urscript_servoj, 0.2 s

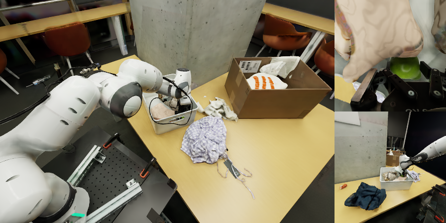R joints 0 68 -3 -65 -8 127 95, 720 -60 43, -11 -16 -98, 99 -3 -10, 71. Camera 128 -386 866, 52 41 -75, 62 -79 0
servoj([0.0004, 1.1837, -0.0578, -1.1430, -0.1426, 2.2119, 1.6606])
rq_move(51)

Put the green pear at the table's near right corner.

servoj([-0.0034, 1.1855, -0.0514, -1.1387, -0.1426, 2.2087, 1.6596])
rq_move(52)
